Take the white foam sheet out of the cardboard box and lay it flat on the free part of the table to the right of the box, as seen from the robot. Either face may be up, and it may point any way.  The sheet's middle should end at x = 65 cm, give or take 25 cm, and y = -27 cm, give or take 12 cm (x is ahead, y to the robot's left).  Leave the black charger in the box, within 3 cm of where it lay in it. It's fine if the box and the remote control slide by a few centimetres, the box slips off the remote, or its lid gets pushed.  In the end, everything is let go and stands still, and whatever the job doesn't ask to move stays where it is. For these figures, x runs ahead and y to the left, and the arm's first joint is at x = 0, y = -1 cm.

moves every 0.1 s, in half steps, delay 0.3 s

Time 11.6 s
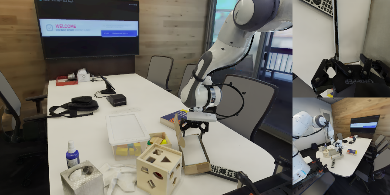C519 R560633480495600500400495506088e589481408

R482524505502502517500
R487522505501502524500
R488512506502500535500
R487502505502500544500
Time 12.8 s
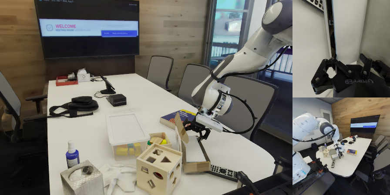C519 R556636481456590501410456507088e622491418

R504450494508500554476
R509450491507498553485
R502454490506498538469
R495460491506498524478
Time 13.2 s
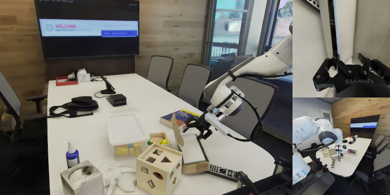C519 R556630482435576504424435507077e644499417

R487466488505496513469
R482470487504494507478
R486476487504494503460
R497484486504494503467
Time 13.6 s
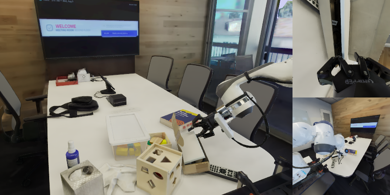C519 R559626482423563506437423507047e659507412

R501486484503494501475
R503486483503494501484
R501486484503496501491
R501486484503494501492
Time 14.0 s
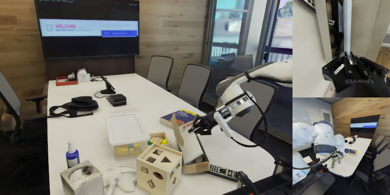C519 R558624483422562506438422507013e660507412

R501486484503494501492
R501486484503494501493
R501486484
R503486485
R503486487
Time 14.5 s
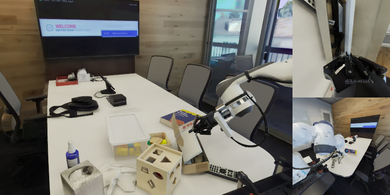C519 R558624483422562506438422506008e660507412

R503488492
R503492496
hold
hold
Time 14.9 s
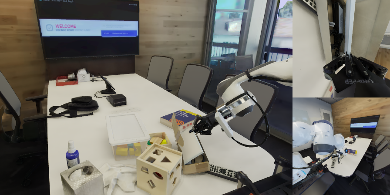C519 R558623481421562505438421504008e660506411

hold
R499504503
R499504503
R499504503
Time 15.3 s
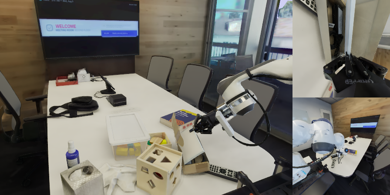C519 R558622480422562505438421504008e660504411

R499504503
R499504503
R499504503
R499504503
R499504503
R499504503
R499504503
R499504503
R499504503
R499502503
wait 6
R507482501
R515462503
R544434511
R570408518
R590406522497502499493
R600416521
R592434514495504498493
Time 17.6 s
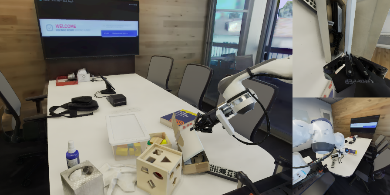C519 R560619483421561506439421503008e661503410

R586452514495508498493
R582464519495514498493
R576472522496516500493
R581480526496518500493
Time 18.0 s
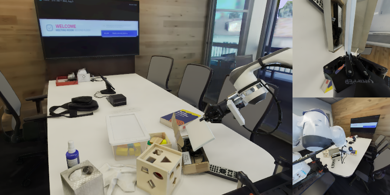C519 R572610488421561508439421503008e665495405

R584486529494520501493
R583490530494520501493
R583500531494520501493
R584508533496520500493
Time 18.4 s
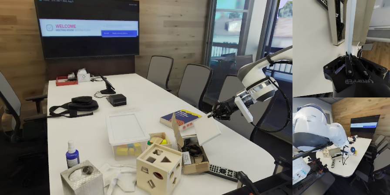C519 R586607494423562515439421509008e669493401

R580514533496520500493
R578524534496520502493
R575534536496522502493
R570540536497522504493
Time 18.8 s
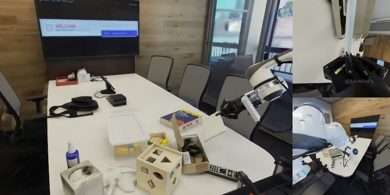C519 R598607500425562522440422515008e672493399

R568552537497522504493
R567560540497524504493
R562564538499522503493
R553568534499518503493
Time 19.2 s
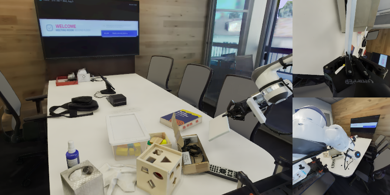C519 R608611504427563528441422521008e673495399

R542568530501512502493
R533564526501508502493
R525558523
R519548520
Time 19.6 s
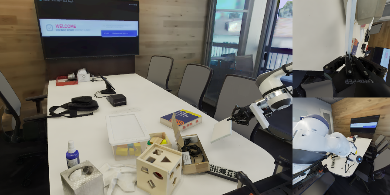C519 R618619508429562534444422528008e675503399

R513540516
R508532512
R506528508
R505526504
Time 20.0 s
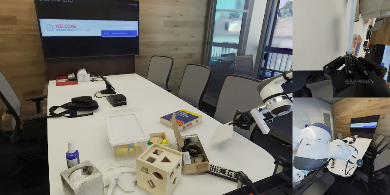C519 R622627511431562537446421530008e675510400

R506526504
R505526502
R505524502
R504518500
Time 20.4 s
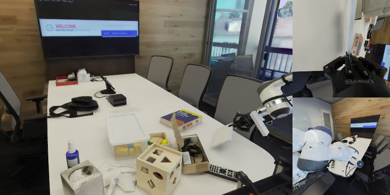C519 R624631513431561538447421530008e674514401

R502512499
R501508497
R501508497
R501506497
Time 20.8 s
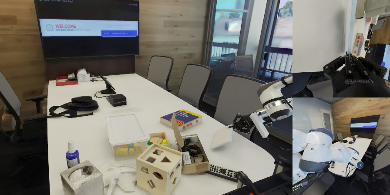C519 R624633513431561538447421530008e674516402

R501506497
R501506497
R501504497
hold
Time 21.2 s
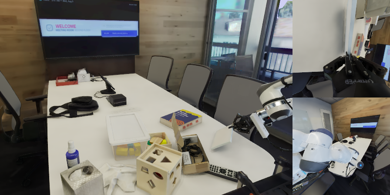C519 R624634513430561537447421530008e674517402

hold
hold
hold
hold
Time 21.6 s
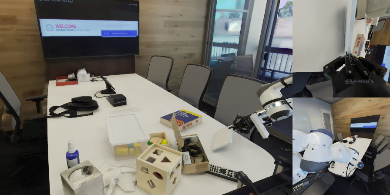C519 R624634513430562537446421529008e674517402

R498504501500502500515
R498510501500502500515
R500516500500502500529
R503522501500502500520
R508528498501500497522
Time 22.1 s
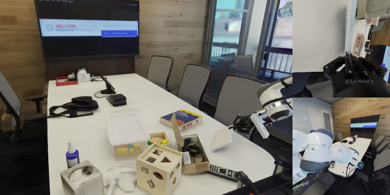C519 R624635513430562537446421529012e674517402

R511532499501500497513
R514532497502500499514
R516530496502500499508
R524520490
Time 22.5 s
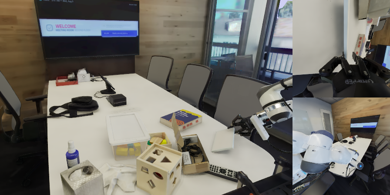C519 R625637512430562537446421530040e674519402

R533512485
R549504477
R561498469
R560482467499500498505e523466479
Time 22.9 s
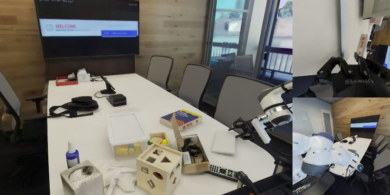C519 R627642511431563536445422530051e674521402

R552468469497500495505e519446484
R529434478490500480518
R505404484482498469515
R486384489474500457530
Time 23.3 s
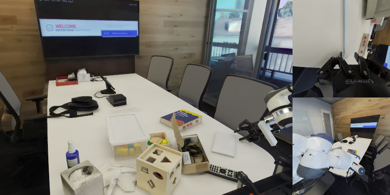C519 R634643508431563537445422530052e676522400

R474378493469502448522
R480406488476502458517
R492440479483504471512
R509474469489506483500
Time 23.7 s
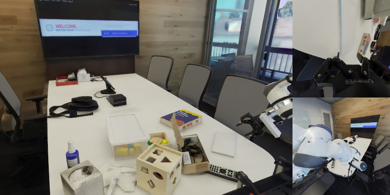C519 R637633509438572532436430533073e673508402

R523500461494508492500
R523510466495508496500
R515508472496506497500
R506498481
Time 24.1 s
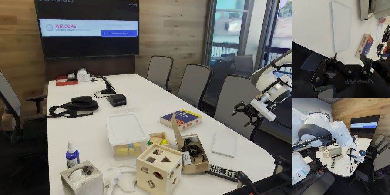C519 R633622511449582526426442536088e662493407

R500492491
R496488497
R494490501
R495494503
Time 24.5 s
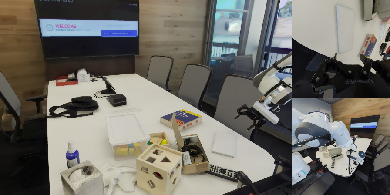C519 R636625507450583526427444539088e663492406

R496498505
R496502505
R497504504
R497504504
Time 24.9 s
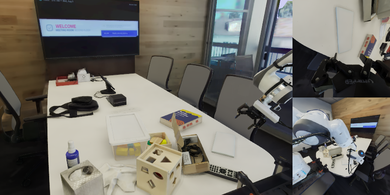C519 R636623506451583526426445539088e663490405

R498504505
R498504505
R498504505
R498504505
R500504504
R500504504
R500504504
R500502504
R501500506
R501500506
R502500504
hold
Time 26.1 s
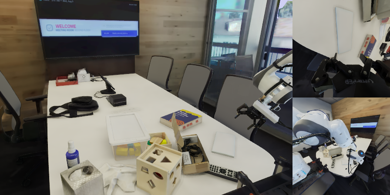C519 R635624506451583526427445539088e663490405

hold
hold
hold
hold
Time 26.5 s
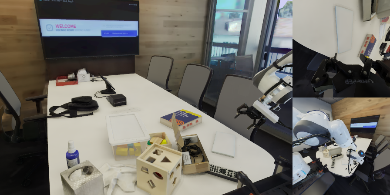C519 R635624507451583526427444539088e663491405

hold
hold
hold
hold
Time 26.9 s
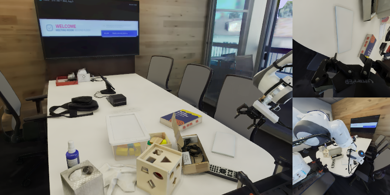C519 R635624507451583526427444539088e663491405

hold
hold
hold
hold
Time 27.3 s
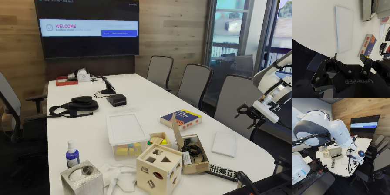C519 R635624507451583526427444539088e663491405

hold
hold
hold
hold
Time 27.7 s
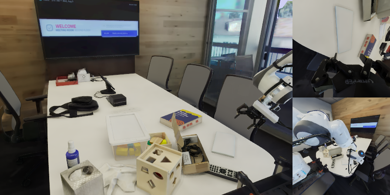C519 R635624507451583526427444539088e663491405

done
